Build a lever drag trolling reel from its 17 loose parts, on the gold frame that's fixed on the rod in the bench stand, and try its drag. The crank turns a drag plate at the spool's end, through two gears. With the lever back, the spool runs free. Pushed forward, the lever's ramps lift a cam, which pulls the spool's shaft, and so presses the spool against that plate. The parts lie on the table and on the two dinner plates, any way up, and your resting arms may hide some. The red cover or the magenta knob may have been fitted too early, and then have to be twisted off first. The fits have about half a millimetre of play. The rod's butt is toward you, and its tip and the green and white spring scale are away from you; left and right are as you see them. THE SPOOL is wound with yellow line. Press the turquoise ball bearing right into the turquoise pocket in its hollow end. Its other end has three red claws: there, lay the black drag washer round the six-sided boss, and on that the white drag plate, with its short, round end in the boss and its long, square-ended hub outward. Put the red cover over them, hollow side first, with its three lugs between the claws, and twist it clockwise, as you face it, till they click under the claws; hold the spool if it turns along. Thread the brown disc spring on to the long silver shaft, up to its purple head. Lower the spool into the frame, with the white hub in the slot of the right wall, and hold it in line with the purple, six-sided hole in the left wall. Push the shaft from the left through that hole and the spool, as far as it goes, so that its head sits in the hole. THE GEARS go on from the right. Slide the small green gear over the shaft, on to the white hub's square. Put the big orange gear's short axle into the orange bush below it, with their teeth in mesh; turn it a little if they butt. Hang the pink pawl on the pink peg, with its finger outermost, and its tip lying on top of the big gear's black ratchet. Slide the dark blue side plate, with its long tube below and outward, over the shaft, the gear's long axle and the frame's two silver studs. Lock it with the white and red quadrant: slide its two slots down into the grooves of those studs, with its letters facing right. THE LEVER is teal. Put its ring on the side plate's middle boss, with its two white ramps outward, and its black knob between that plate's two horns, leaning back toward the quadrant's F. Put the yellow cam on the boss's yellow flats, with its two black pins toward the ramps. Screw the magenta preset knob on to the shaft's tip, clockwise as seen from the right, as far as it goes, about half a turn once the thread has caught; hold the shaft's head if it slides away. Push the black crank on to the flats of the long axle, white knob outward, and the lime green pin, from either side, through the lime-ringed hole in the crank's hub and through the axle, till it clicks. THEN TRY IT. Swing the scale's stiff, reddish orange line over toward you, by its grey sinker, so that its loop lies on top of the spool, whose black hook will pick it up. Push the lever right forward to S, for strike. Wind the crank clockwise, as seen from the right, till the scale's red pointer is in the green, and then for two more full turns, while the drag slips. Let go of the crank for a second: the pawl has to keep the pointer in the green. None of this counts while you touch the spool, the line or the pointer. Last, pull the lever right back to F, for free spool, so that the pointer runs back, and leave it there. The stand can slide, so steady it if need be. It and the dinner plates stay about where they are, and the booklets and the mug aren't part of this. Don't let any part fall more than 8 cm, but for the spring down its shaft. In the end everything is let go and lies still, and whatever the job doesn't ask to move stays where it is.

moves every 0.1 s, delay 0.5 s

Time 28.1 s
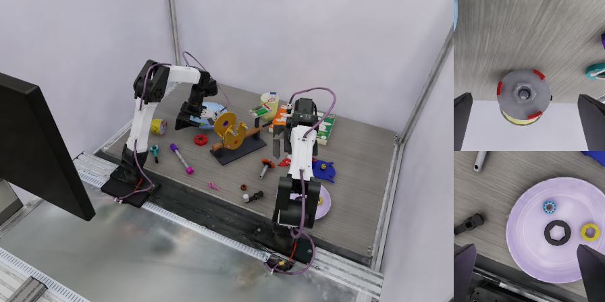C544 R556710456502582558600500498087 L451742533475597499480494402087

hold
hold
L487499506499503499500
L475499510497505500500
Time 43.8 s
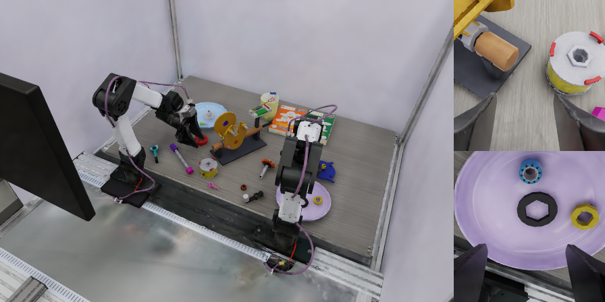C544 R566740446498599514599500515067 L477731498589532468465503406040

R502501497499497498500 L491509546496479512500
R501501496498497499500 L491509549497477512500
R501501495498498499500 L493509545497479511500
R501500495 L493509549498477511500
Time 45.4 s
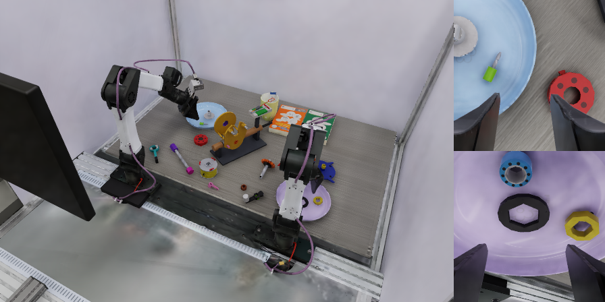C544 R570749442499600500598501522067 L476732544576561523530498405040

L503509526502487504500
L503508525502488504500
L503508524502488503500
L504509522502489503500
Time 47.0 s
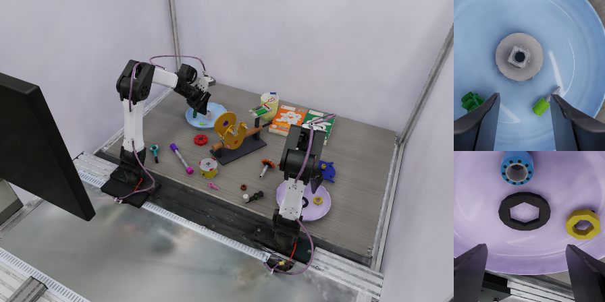C544 R570749442499600500598501522067 L481740561559571539553503415040

L501500504
L500499502
hold
hold
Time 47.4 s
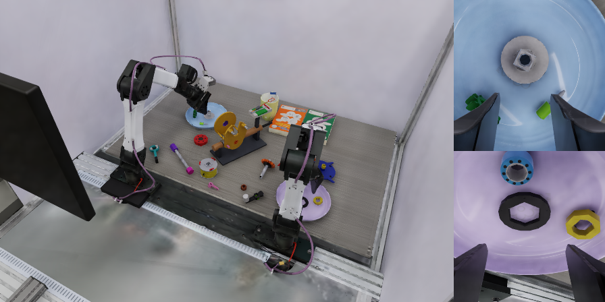C544 R570749442499600500598501522067 L481741563557570543556504417040

hold
R501508504502500500500
R502515507502499499500
R503520509503499499500
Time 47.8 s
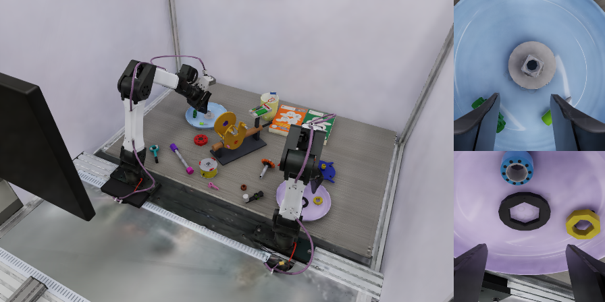C544 R570749442499600500598501522067 L481741565557569545558506419040

R502520507
R501519504
R500518501500500500500
R500517499
R499517498498500501500
R499516498
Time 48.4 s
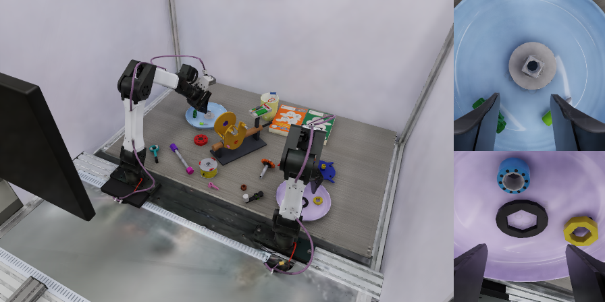C544 R570751443500600502598500522067 L481740565557569545558506419040

R499516497497500501500
R499515497
R499513497
R499510498
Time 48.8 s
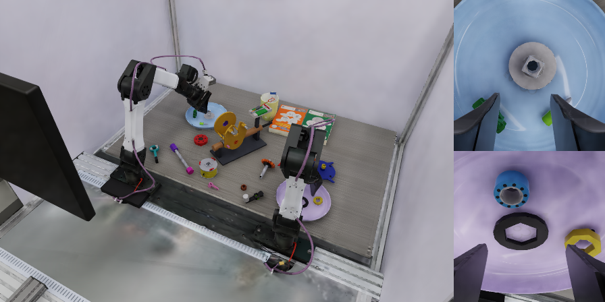C544 R570755443500600502598499522067 L481740565557569545558506419040

R500508499
R500507499
R499507499
R499507498
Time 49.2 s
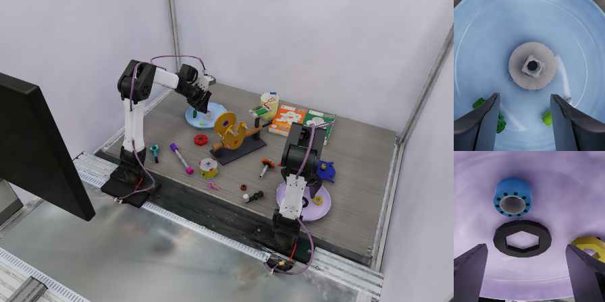C544 R570757443500600500598500522067 L481740565557569545558506419040

R499507498
R499504498
R500502500
hold
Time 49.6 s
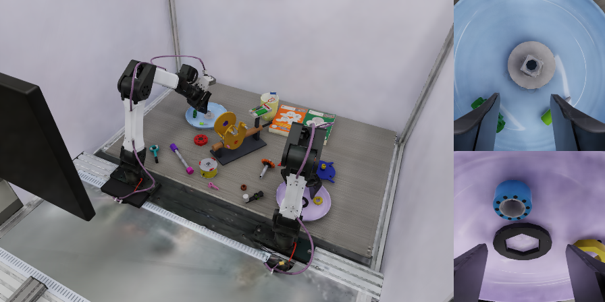C544 R570757443500600501598500522067 L481741564557569544557505418040

hold
R500500500500500500460
R500500499499500500460
R500500499499500500460
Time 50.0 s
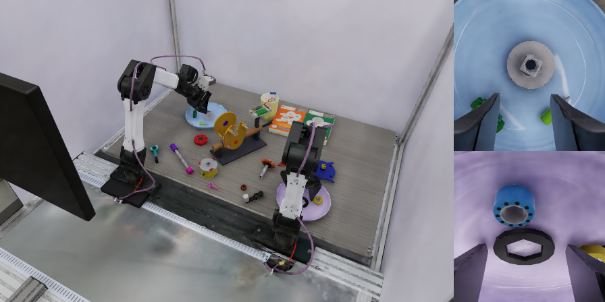C544 R570759442499600499598501522067 L481741564557569544557505418040

R500500499499500500460
R500499500500500500460
R500499500500500500460
hold
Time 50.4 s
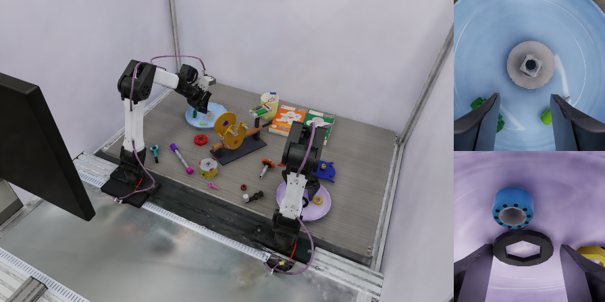C544 R570759442499600500598501522050 L481741564557569544557505418040

hold
hold
hold
R497486495498499501490
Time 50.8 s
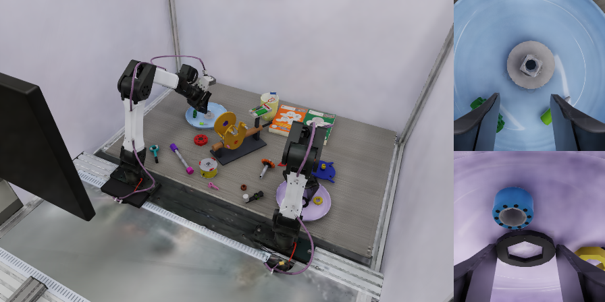C544 R570759442499600500598501522050 L481741564557569544557505418040

R494473491495498501490
R485462497497492501490
R478453506501487500490
R468457510503481499490
R462464509502479500490
R459472508500479500490
R458476509500479500490
R471481508501486500490
R470483509501487500490
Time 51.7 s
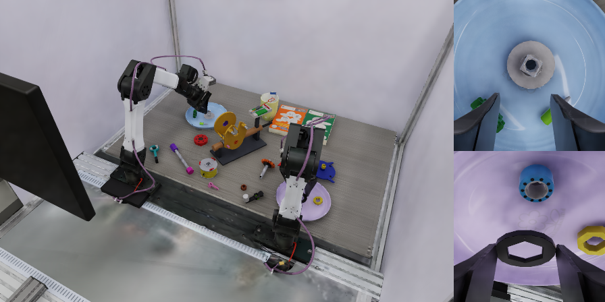C544 R564749444499600499594501533050 L481741564557569544557505418040

R469484511501487500490
R472486510501488500490
R467487513501486500490
R466489513501486500490
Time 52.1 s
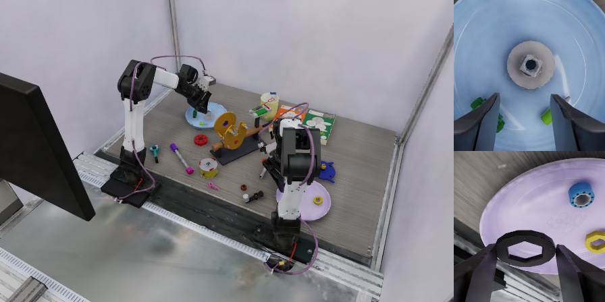C544 R551743446499600498583501556050 L481741564557569544557505418040

R469490513501487501490
R466490515501486501490
R465490516501486501490
R466491515501486501490
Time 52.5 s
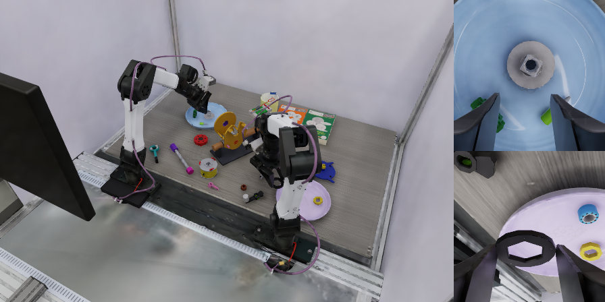C544 R543740449500600499574501567050 L481741564557569544557505418040

R462493516501484501490
R462493516501484501490
R465493516501485501490
R462495517501483501490
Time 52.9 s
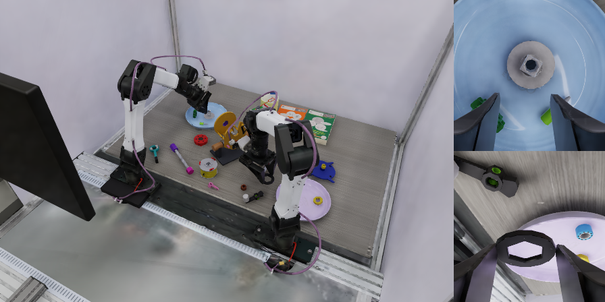C544 R534738453500600498564502577050 L481741564557569544557505418040

R461495517501482501490
R463496517501483501490
R460497518500482500490
R460497518500482500490
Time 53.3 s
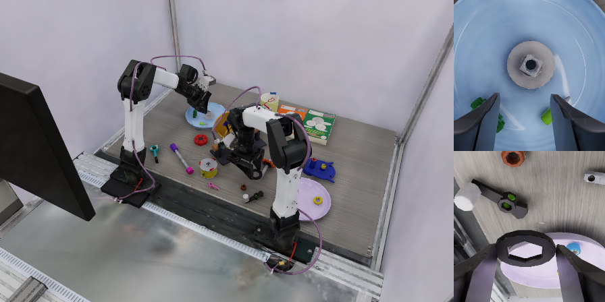C544 R522737458500600498551502586050 L481741564557569544557505418040

R462497518500483500490
R462498517500482500490
R462499517500482500490
R463499517500483500490
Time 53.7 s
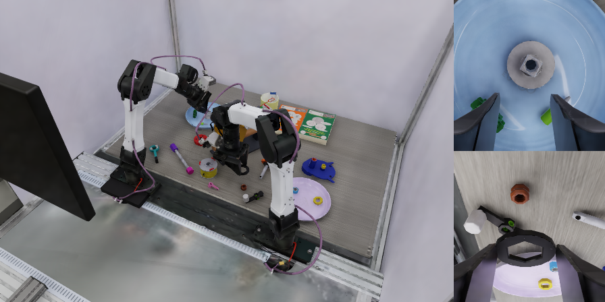C544 R511738463500600498537502593050 L481741564557569544557505418040

R463502517501484501490
R467502515501486501490
R470502514502488501490
R474501512502490501490
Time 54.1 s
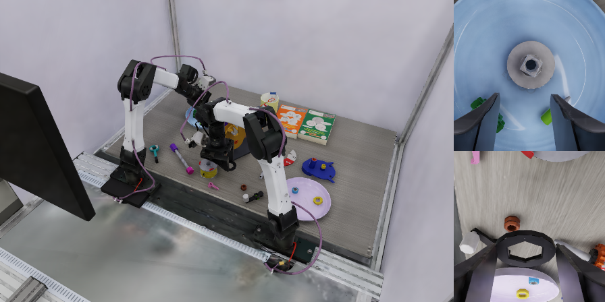C544 R499738469500600498522502597050 L481741564557569544557505418040

R480500509501492501490
R485502506501493500490
R489504505500494500490
R490505503500495500490
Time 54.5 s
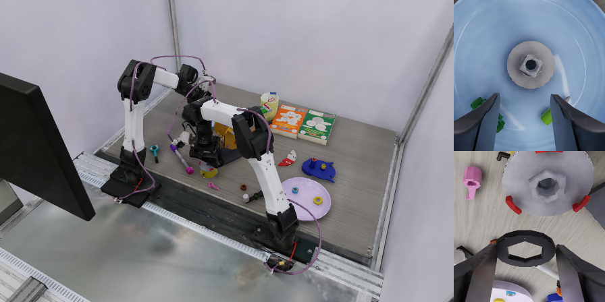C544 R488741475499600499510501599050 L481741564557569544557505418040

R490505503501495500490
R490504503501495501490
R489503503501495501490
R488503504501495501490
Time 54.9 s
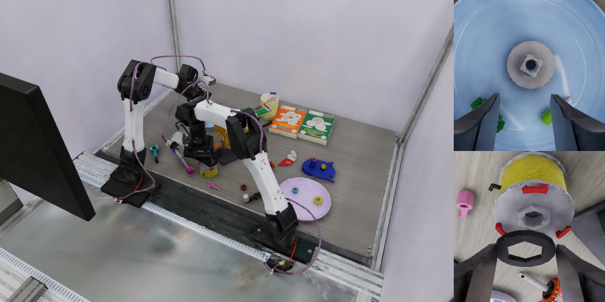C544 R484743477499600499505501600050 L481741564557569544557505418040

R489502505502496502490
R490500504502496502490
R492498503502497502490
R492497503502497502490
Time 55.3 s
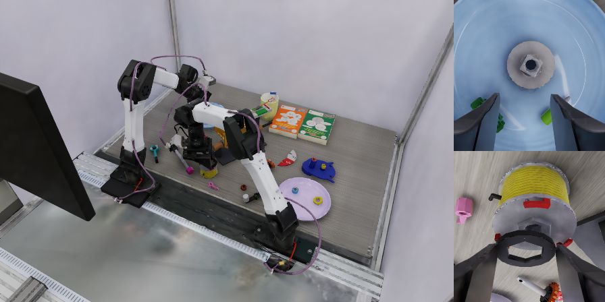C544 R483745477500600498503502600050 L481741564557569544557505418040

R492497503502497502490
R492497503502497502490
R492497503502497502490
R494498503502498502490
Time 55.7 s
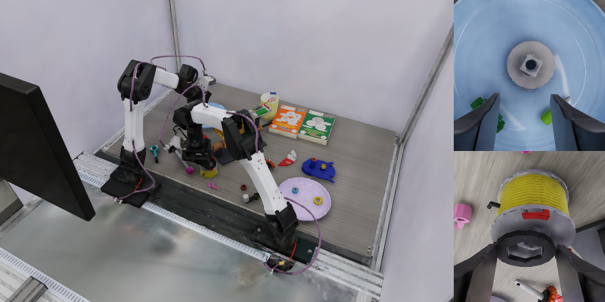C544 R482747477500600497502503600050 L481741564557569544557505418040

R497499502
hold
hold
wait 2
R502501501500500499490
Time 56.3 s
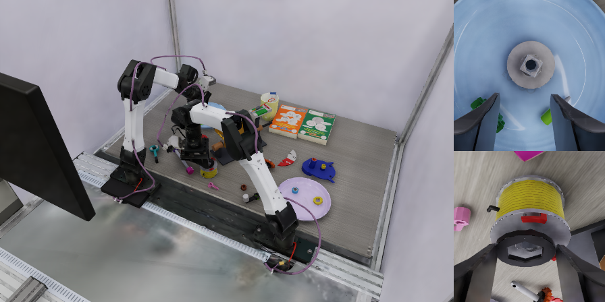C544 R480746478499600499499501600050 L481741564557569544557505418040

R503501503500500498490
R503501503
R503501503
R504500501
R504500501
R504500501
R504499501
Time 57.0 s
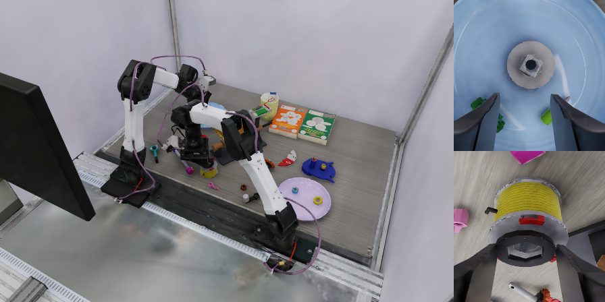C544 R480746478498600500499500600050 L481741564557569544557505418040

R504500500
R504500500
R504500499
R503500499
hold
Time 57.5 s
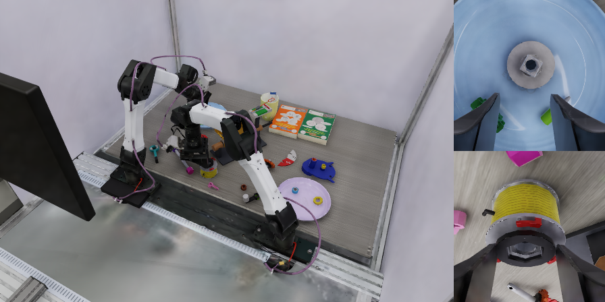C544 R480746479499600500498500600050 L481741564557569544557505418040

hold
hold
hold
R500501500
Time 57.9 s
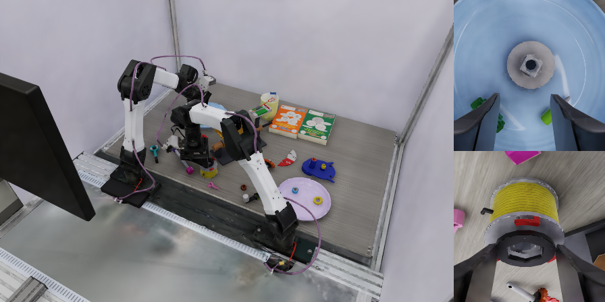C544 R480746479500600500498500600050 L481741564557569544557505418040

hold
R500503500
R501504500
R501505499
R501506499
R501506499
R501506499
R501506499
R501506499
R500505499
R499504500
R499502501
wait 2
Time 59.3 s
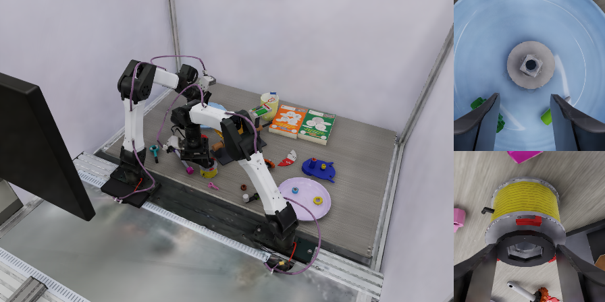C544 R481747478500600499498501600050 L481741564557569544557505418040

R499501500
R499502500
R499502500
hold
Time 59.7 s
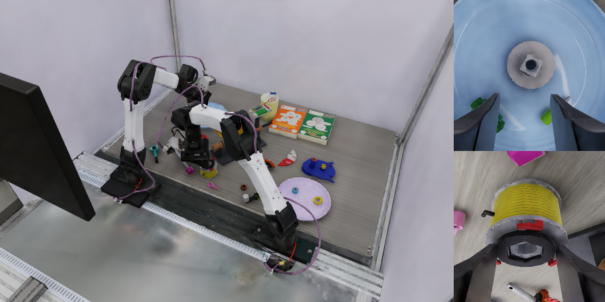C544 R481748478500600500498500600050 L481741564557569544557505418040

hold
hold
R500501499500500501514
R500501499500500500505
R500500500500500500505
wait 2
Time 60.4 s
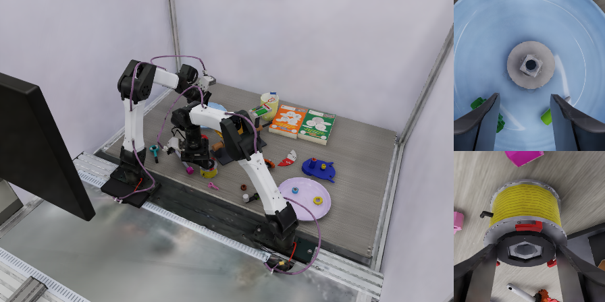C544 R481748479501600500498500600050 L481741564557569544557505418040

hold
hold
hold
hold
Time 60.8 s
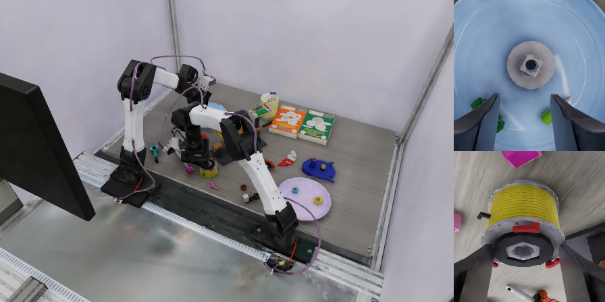C544 R481748479501600501498499600055 L481741564557569544557505418040

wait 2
R504487496499502499500 L502500499501503501500
R508475492498504499500 L504501499502507501500
R515462492498508500500 L503501499502507501500
R521452493500512501500 L503501499501506500500
R522451495502513502500 L503501498500504500500
R529448494504515503500 L502500499
R532448491505517504500 L502500498
R536454489504518503500
R542461486502520502485 L502501498
